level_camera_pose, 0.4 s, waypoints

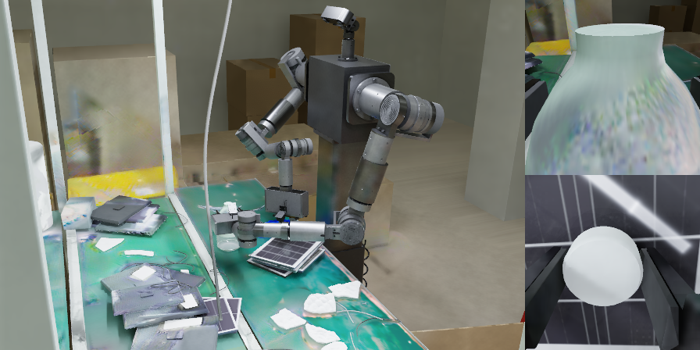R 86 863 1771, 4 99 -11, -82 9 56, 34. L -122 808 1835, -26 8 96, 97 -1 26, 70. Camera 944, 0 34 94, 100 0 0
R522716693504599489418509556034 L470702709474508596597499526070

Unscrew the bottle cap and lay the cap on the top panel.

R522718693504599489419510557000 L470703709475509596597499525030
